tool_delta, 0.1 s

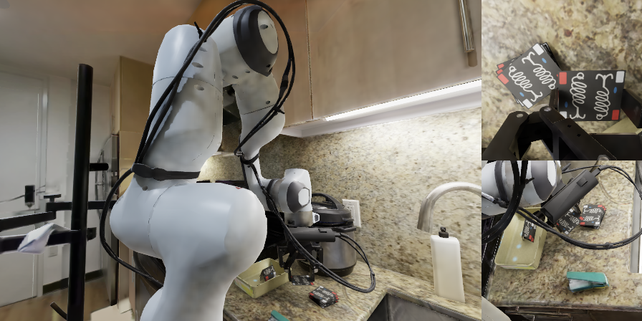R 179 343 634, -1 100 -1, -100 -1 4, 64. Camera 404, 0 -6 100, 100 4 0

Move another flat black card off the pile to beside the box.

R500534494501499527490
